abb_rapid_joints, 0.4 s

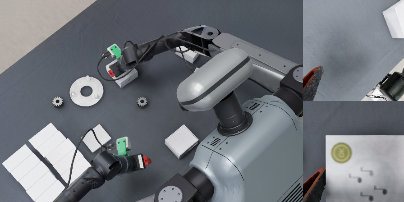R joints 22 178 -113 -43 -74 75, 594 -30 40, 42 -3 -91, -7 -100 0, 88. L joints -21 112 -28 20 63 -53, 218 203 131, -1 -42 -91, -51 -77 37, 91. Camera -81 399 1390, 32 -28 -90, -66 -75 0
T_ROB_R: MoveAbsJ [22.4,177.9,-113.3,-42.9,-74.1,75.1], vmax, fine, tool0;
T_ROB_R: g_MoveTo 87.5;
T_ROB_L: MoveAbsJ [-20.5,111.9,-27.6,19.9,63.1,-53.3], vmax, fine, tool0;
T_ROB_L: g_MoveTo 91.3;

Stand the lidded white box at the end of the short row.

T_ROB_R: MoveAbsJ [24.2,177.0,-110.1,-41.6,-76.1,76.3], vmax, fine, tool0;
T_ROB_R: g_MoveTo 46.0;
T_ROB_L: g_MoveTo 91.6;
